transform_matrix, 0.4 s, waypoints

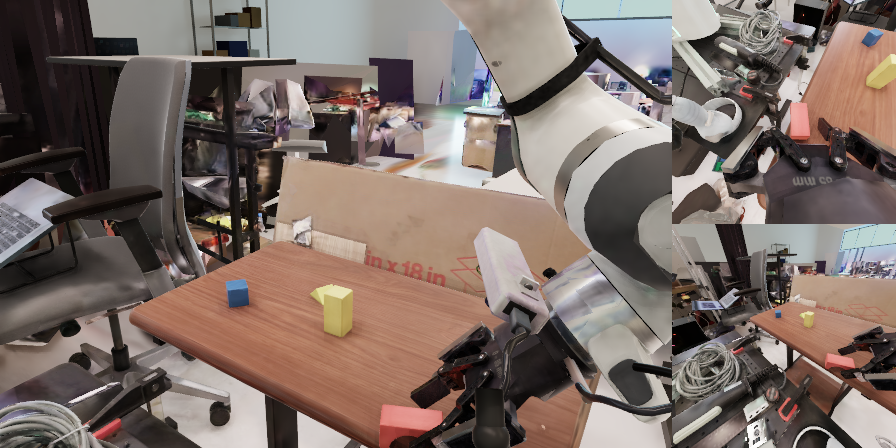R 442 -155 23, -34 64 -69, 89 47 -1, 67. Camera 91 -318 369, 75 57 -34, 61 -80 0
matrix: -0.314 0.885 -0.343 0.442 0.615 0.465 0.637 -0.155 0.724 -0.011 -0.690 0.023; gripper: 0.067

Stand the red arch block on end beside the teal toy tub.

matrix: -0.319 0.893 -0.317 0.441 0.637 0.450 0.626 -0.152 0.702 -0.002 -0.713 0.020; gripper: 0.006
